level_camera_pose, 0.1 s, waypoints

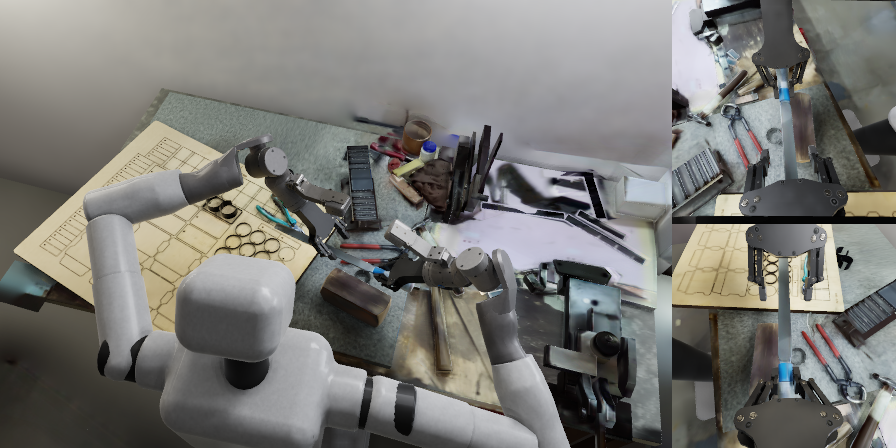R 103 1035 538, -66 67 34, 46 0 89, 19. L 7 1005 591, 58 75 -32, -47 0 -88, 55. Camera 1194, 0 84 54, 100 0 0
R526759385434567534546500589019 L502751398558575468453500412055

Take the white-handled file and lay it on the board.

R526759385434567534546500589000 L502755397558575468452499412055
